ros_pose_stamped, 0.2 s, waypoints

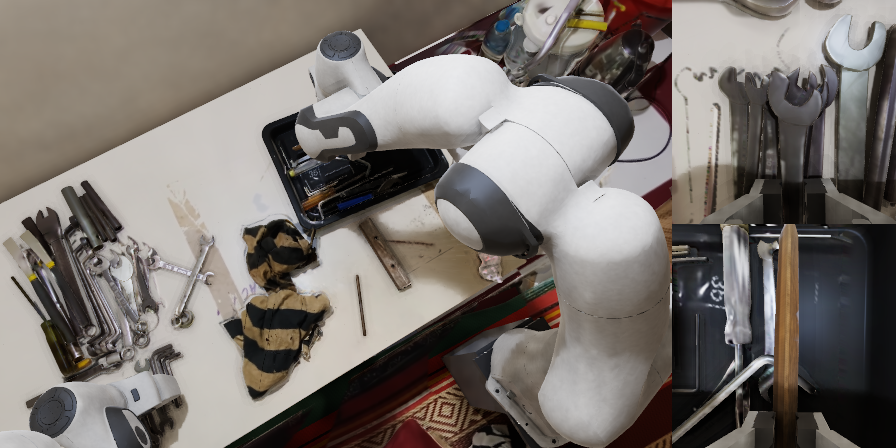R 615 -247 59, 0 0 -100, 99 -11 0, 11. L 301 380 20, -8 0 -100, -1 -100 0, 11. Camera 170 18 1015, 26 -15 -95, -50 -87 0
right_pose: {position: {x: 0.6148, y: -0.2470, z: 0.0592}, orientation: {x: -0.745, y: -0.667, z: -0.001, w: 0.002}}
right_gripper: {position: 0.0111}
left_pose: {position: {x: 0.3006, y: 0.3802, z: 0.0197}, orientation: {x: -0.999, y: 0.007, z: 0.042, w: 0.002}}
left_gripper: {position: 0.0114}

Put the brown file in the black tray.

right_pose: {position: {x: 0.6141, y: -0.2473, z: 0.0585}, orientation: {x: -0.746, y: -0.666, z: 0.001, w: 0.001}}
right_gripper: {position: 0.0000}
left_pose: {position: {x: 0.3005, y: 0.3802, z: 0.0197}, orientation: {x: -0.999, y: 0.007, z: 0.042, w: 0.002}}
left_gripper: {position: 0.0000}
